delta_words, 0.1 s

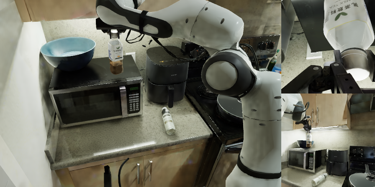R -120 305 873, -5 86 50, -100 -1 -8, 32. Camera 770, 0 59 81, 100 0 0

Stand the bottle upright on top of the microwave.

R left 1 down 21 away 14 tipnear 1 ccw 1 close 32
